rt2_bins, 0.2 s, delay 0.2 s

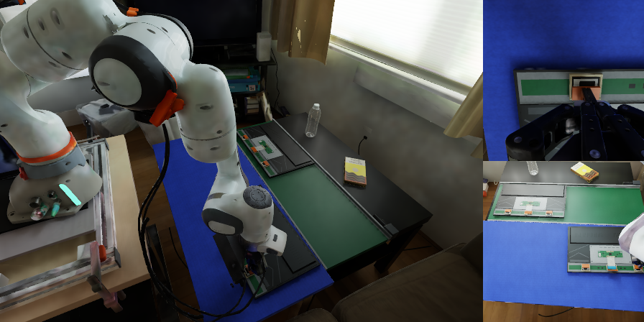R 424 -290 55, -2 1 -100, -2 100 1, 0. Camera 236 -642 856, 30 69 -66, 92 -40 0

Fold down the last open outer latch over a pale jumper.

0 128 128 127 128 128 128 254
